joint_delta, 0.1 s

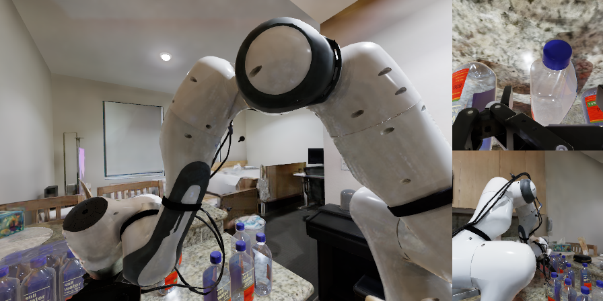R joints 48 29 -20 -117 -51 152 107, 599 255 69, 49 -30 -82, 51 86 -1, 88. Camera 26 404 455, 71 -71 0, -71 -71 -3

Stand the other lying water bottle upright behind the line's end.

R486542488521479552495499
